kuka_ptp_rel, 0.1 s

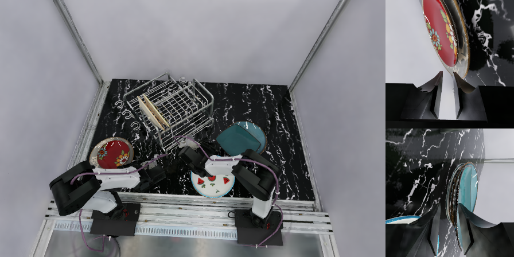R joints 56 106 51 -5 59 -18, 305 -117 73, 85 -27 -44, 33 -38 86, 26. L joints -53 80 24 -42 -59 -6, 178 311 65, 64 57 -51, -40 -32 -86, 16. Camera -144 -25 994, 51 2 -86, 5 -100 1

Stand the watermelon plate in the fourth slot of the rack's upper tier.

R: PTP_REL {A1 -0.04, A2 -0.17, A3 -0.17, A4 0.28, A5 -0.16, A6 -0.12}
R: GRIP(25.8)
L: GRIP(16.8)
